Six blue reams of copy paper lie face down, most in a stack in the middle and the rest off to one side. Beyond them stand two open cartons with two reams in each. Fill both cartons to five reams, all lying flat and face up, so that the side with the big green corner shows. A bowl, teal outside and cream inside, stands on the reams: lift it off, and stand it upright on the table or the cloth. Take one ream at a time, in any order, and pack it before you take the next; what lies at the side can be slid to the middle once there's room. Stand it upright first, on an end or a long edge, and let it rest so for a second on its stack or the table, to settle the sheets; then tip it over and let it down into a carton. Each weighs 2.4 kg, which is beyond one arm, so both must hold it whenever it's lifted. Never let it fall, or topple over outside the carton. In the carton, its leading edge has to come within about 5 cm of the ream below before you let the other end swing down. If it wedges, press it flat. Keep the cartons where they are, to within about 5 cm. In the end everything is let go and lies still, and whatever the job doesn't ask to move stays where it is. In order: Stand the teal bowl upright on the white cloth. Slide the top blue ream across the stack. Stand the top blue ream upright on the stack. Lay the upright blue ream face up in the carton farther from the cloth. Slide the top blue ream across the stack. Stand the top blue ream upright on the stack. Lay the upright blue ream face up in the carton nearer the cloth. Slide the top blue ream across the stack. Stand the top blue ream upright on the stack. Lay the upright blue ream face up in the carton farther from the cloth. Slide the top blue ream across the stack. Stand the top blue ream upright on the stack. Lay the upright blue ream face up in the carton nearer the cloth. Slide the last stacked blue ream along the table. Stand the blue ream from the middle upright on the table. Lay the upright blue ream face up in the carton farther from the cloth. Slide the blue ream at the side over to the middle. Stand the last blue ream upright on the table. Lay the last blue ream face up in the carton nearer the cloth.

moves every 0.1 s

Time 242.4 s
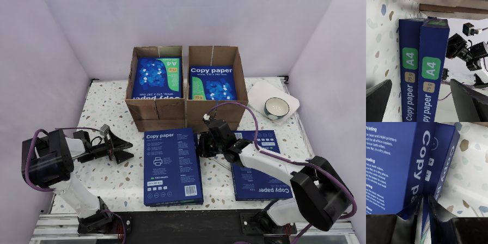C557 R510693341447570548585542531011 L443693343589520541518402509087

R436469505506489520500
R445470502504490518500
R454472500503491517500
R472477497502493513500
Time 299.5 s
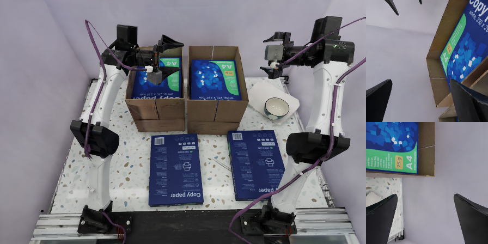C557 R569618399426540554501420560087 L497617397599514499486595473086

L501503503
L500503503
R501499501 L501503503
R501498501 L501503503
R501498501 L501502502
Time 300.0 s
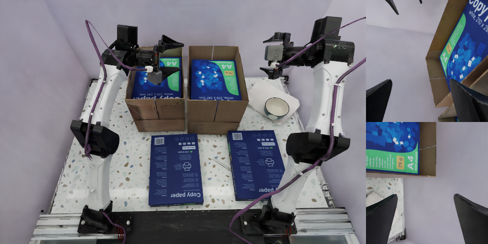C557 R569618399426540554501420561087 L497617398599514499486595473086

R501499501 L500502502
R501499501
R501499501
R501499501
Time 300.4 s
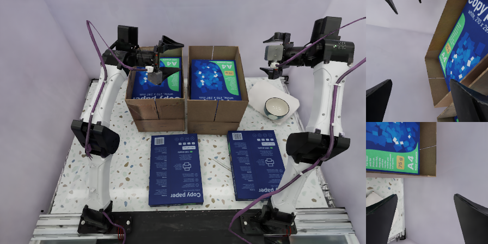C557 R569618399426540553501420561087 L497618398599515499486595473086

R501498501
R500498501
R500498500
R500498500
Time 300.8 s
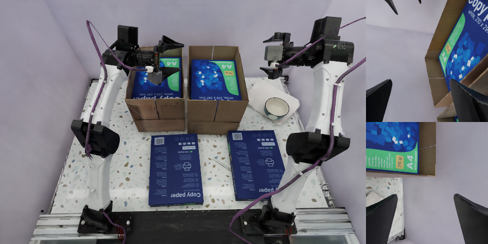C557 R569618399426540554501420560087 L497618398599515499486595473086

R500498500
R500498500
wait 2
R506486500502506499500 L497494487496499501495
R512474500504513497500 L493490474491498503495
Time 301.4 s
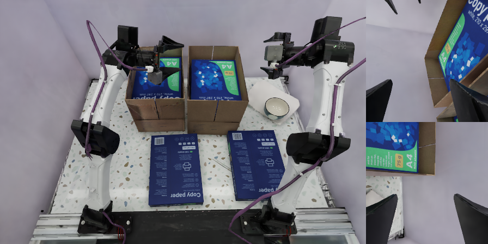C557 R570618400427541555501420560087 L497619398599515498485594470084

R511474494500517498493 L489487460487497504487
R507476486497519500493 L486477449487497503491
R503485482493518502495 L486474446489497503493
R500501479487519505495 L484485449486496504492
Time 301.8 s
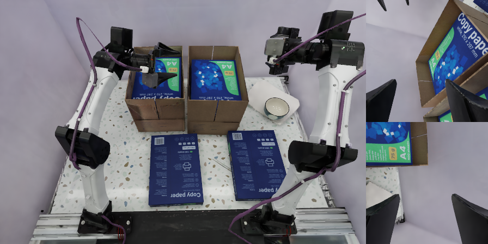C557 R571609394437542566506419558080 L494614385599517499484590459072

R499513479484521506500 L482503455482495505492
R501520486484518507500 L486517468481495505494
R499520482484519507500 L483527472479494506492
R499516480486520506500 L481529474480493506492
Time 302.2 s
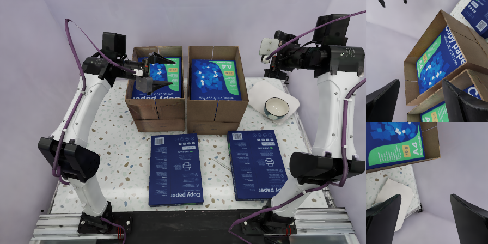C557 R569612387446549568518428567076 L490617376598520500483581444061

R499517483487518506500 L482525476483494505494
R496516478487518506492 L481525473483493505492
R497516476488520506492 L480525471484493505493
R498520478488519506494 L482526473485493505495
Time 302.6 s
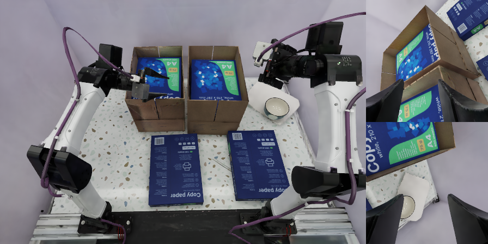C557 R566615377454556569529436571068 L484625369597525502484569430052

R495521475488520506495 L481528474485493504492
R495519474489521506495 L480530475484492504492
R495521476490520506500 L482531477485493504494
R495522474491521506494 L481531478486492504491
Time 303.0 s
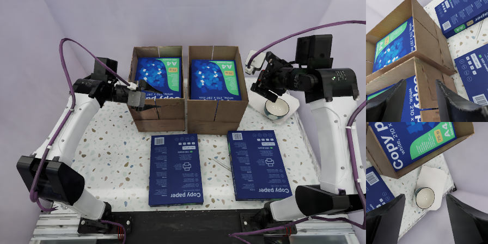C557 R563620367462562569541445572063 L479633362596528505488557418043

R495522472492522507495 L482530478487493503492
R494523471493523507500 L481533477486492503494
R492523471494523507494 L481533477487492503491
R493524471496523507494 L481533478487492503492
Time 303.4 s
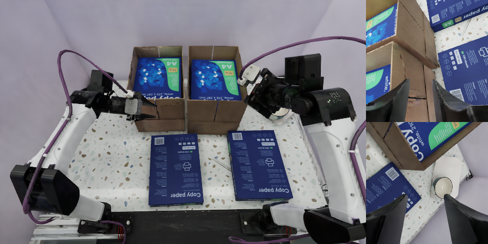C557 R559625354469565570553451569056 L473643356594532508493543410031

R492525472496524508495 L481534477487491503494
R497520484497520506500 L486525483491494502500
R497521487499520507493 L486526483491493502492
R496526487500521507493 L486527482491493502492
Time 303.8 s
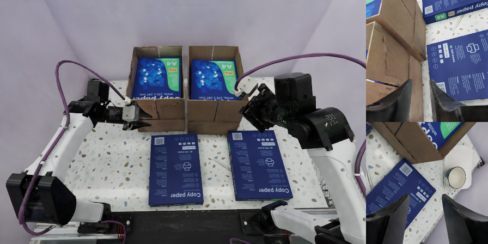C557 R556630344476565572564455562049 L469650351593534511499533406024

R492535480499522508495 L482535478488491503494
R494524487500518507500 L486527482491493502500
R496523492503520508493 L486526483492493502492
R496528495504522508493 L486528482492492502492
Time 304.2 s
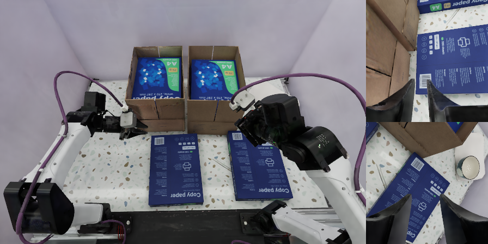C557 R553638336481565574573459555042 L464658346592537515507523403016

R492540490503523509494 L483536478489491502494
R494530495502519507500 L487527482492493502500
R497528501505522508493 L487526484492493501495
R498531505506524508494 L487527484493492501495
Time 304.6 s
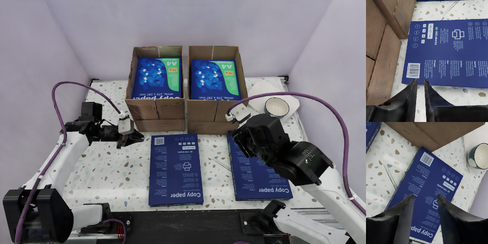C557 R550648331487563576581463545035 L460666341590540519515514402009

R495542503506524507495 L485532480491491501500
R496545505507525507494 L486530481492491501500
R497544510509527507495 L489525484493492501500
R499539513510527507500 L491521487494494501500
